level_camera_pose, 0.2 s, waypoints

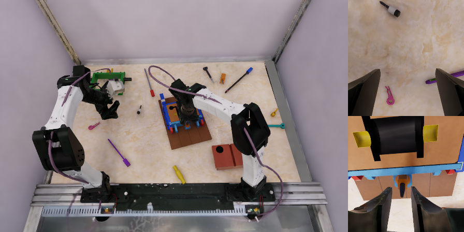R 34 869 460, -5 97 24, 99 1 17, 27. L -292 788 491, 54 80 26, 43 0 -90, 80. Camera 945, -3 87 49, 100 3 0
R508717365495597524599501517027 L427697373554580526543500410080

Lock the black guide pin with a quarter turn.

R508720366496597524599500514027
